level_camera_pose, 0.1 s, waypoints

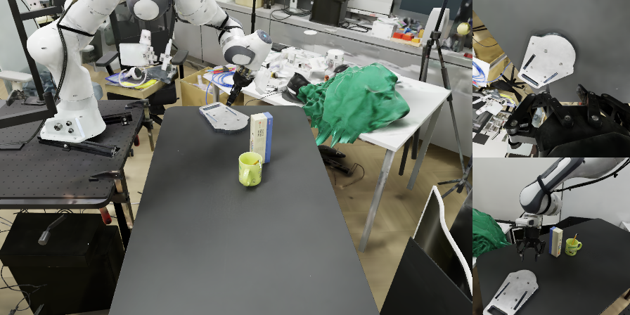R -19 717 1445, -36 88 31, -29 21 -93, 60. Camera 876, 0 58 82, 100 0 0
R495679611464588531471521407060

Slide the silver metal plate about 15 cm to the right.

R490682621470593524487521403053
